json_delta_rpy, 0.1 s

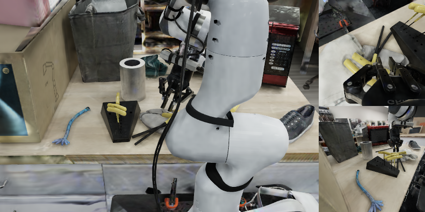R 416 99 83, -39 41 -83, 57 81 13, 25. Camera -546 159 687, 85 -3 -53, -3 -100 0

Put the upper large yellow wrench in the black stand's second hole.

{"arm": {"position": {"x": -0.4, "y": -2.5, "z": -0.3}, "rotation": {"roll": -1.5, "pitch": 1.0, "yaw": -2.3}}}
